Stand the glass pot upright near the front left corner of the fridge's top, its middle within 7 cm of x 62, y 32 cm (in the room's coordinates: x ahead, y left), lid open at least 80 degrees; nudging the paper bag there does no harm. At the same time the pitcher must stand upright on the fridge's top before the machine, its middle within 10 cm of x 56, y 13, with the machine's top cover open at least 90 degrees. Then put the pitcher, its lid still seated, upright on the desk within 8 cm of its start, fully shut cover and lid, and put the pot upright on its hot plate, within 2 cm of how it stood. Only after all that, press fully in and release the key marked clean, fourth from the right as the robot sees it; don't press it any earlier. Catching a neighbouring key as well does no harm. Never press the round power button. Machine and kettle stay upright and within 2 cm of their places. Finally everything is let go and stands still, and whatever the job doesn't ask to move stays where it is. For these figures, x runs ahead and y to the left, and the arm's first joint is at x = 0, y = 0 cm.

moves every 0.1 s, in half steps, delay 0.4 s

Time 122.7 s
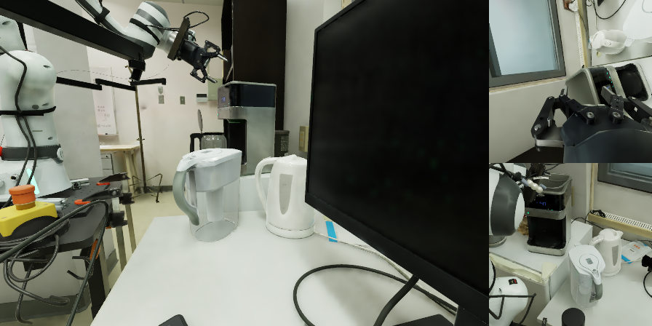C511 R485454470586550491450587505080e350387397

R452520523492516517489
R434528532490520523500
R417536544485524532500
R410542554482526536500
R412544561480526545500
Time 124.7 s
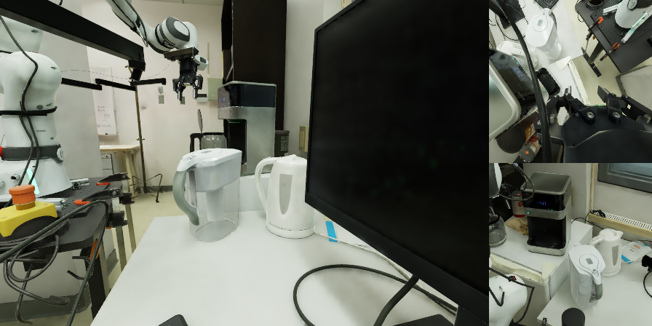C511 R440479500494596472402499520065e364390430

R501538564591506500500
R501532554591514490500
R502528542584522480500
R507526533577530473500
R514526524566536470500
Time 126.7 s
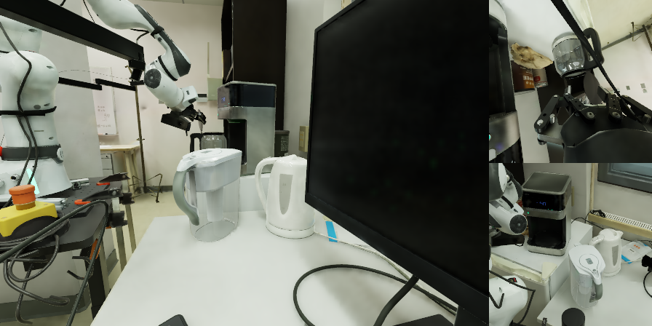C511 R448500527526543586410478538065e365389427

R516504500
R509506502
R503506502
R500504503
hold
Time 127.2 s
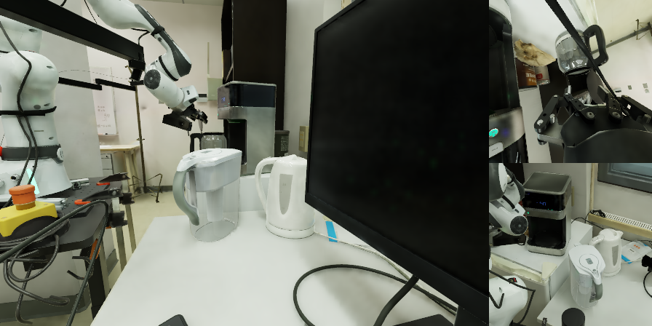C511 R451499526530542586411481540065e366389427

hold
hold
hold
hold
hold
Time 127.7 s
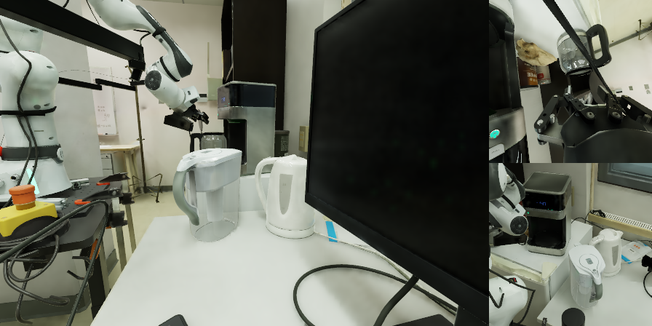C511 R452500526530542586410481540065e366390428

hold
hold
R497498508
R495500516
R493502532
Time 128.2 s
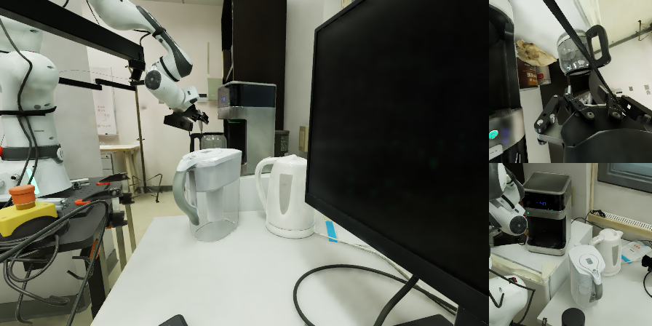C511 R451500526530543585410482541065e366390429

R491504547
R490510558
R490514565
R494518566
R500520566499500502500
R513522558
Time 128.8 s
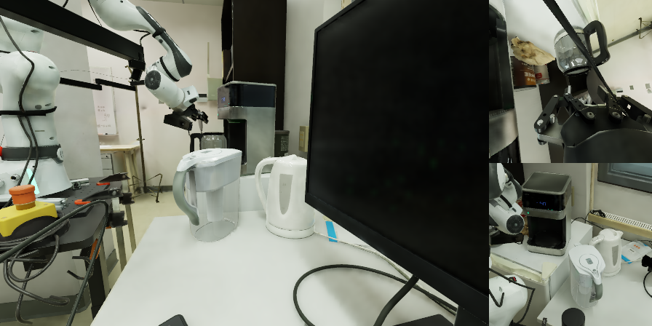C511 R450499531530542586411481541065e366390431

R522524553501502506500
R532530543503506510500
R539534538503508515500
R539540531507510521500
R539544525507510523500
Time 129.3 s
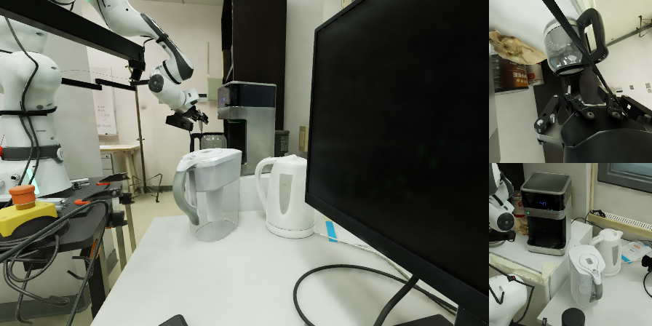C511 R449500541530541586411480541065e367392437

R531542512507510523500
R526538500508510522500
R514528485509506517500
R505518474509504512500
R494510462507498508500
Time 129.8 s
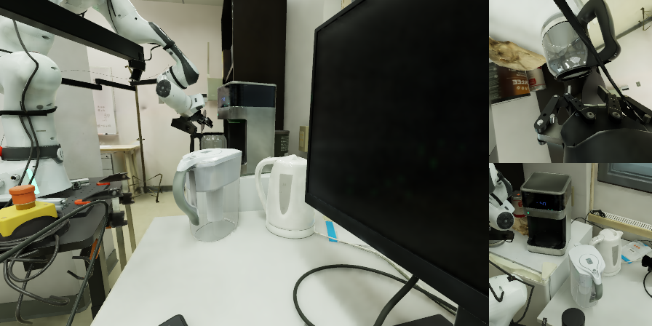C511 R455506546531543585416471545065e371396444

R482508455503492502500
R467508451497482498500
R458508450493474492500
R448508449491464485500
R443508450488460480500
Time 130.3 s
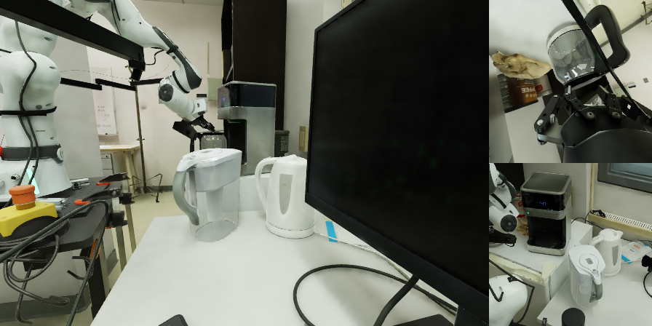C511 R457511542532544584419467548065e373398446

R442510454486454479500
R442512460486452479500
R448510469488450483500
R451510475490448484500
R458510480491446488500
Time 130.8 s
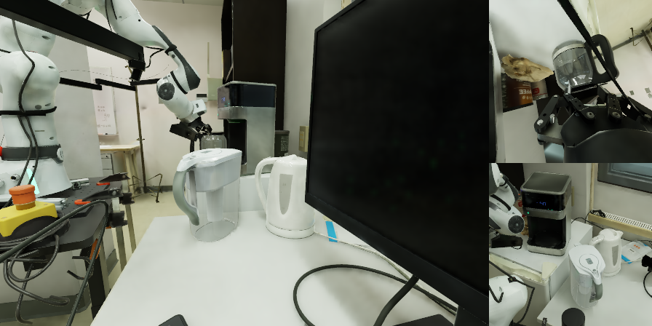C511 R451515535521551583409479535065e373396443

R461512485493446489500
R464514487492446491500
R469516491492448491500
R478516496494460495500
R481520495495462496500
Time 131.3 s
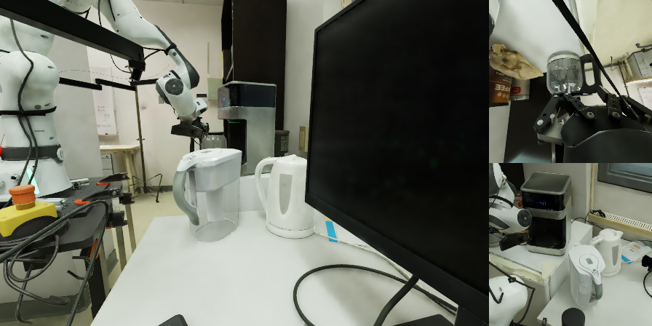C511 R444517532501558581401492507065e373396441

R479522494492460497500
R482522494494464498500
R482520494494466498500
R481520492494464498500
R483518492494472501500
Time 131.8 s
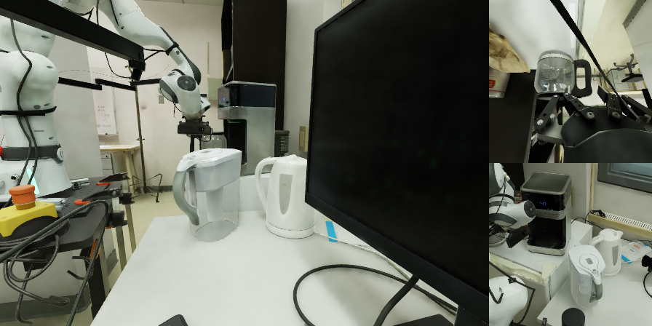C511 R441519531486563576402499482065e375396442

R488514493498480503500
R489512491499488504500
R489510489499490507500
R489510489499492507500
R489508489499492507500
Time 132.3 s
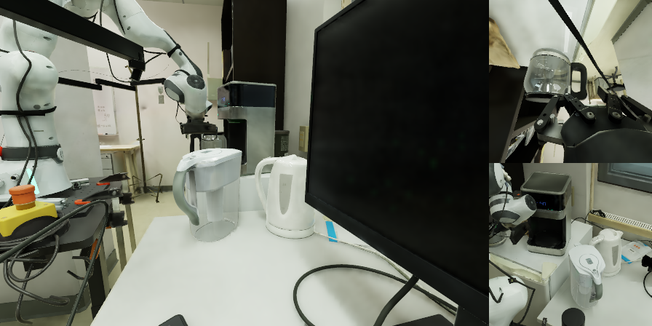C511 R439520532477568570406503467065e376398444

R492506491501494506500
R495504494
R496502499
R498500503
R496500505
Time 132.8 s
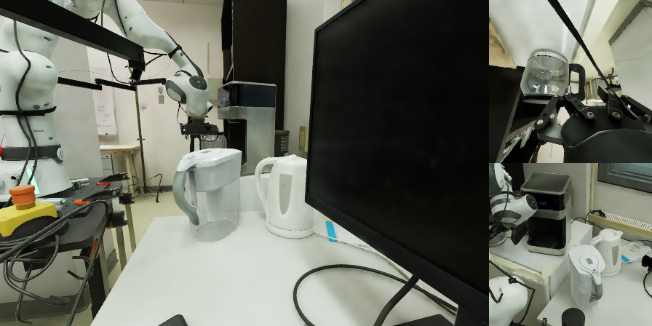C511 R439521531474568569407501464065e377398444

R498498503
hold
hold
hold
hold
